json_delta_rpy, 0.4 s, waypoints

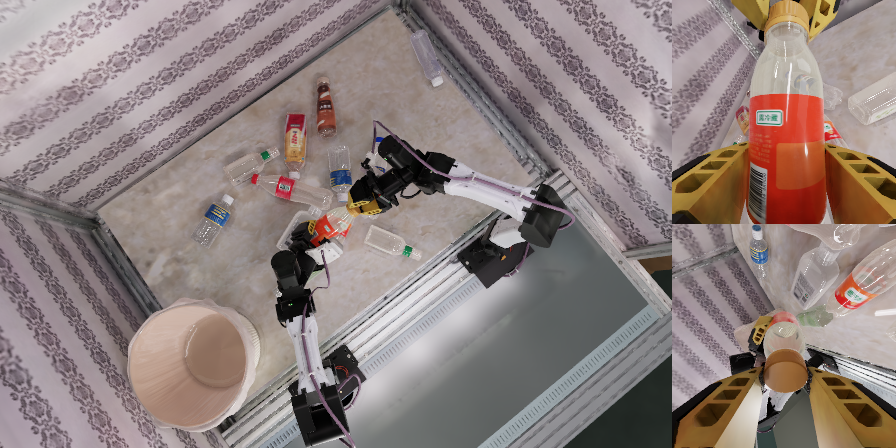R 295 -29 220, 9 88 -47, -52 -36 -78, 39. L 307 75 166, 41 -81 -43, -85 -17 -50, 58. Camera 148 148 1368, 12 -9 -99, -61 -80 0

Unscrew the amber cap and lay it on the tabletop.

{"right": {"position": {"x": 0.0, "y": 0.0, "z": 0.6}, "rotation": {"roll": -1.3, "pitch": -9.1, "yaw": 4.8}, "grip": 0.00}, "left": {"rotation": {"roll": 0.0, "pitch": 0.1, "yaw": 0.0}, "grip": 0.18}}
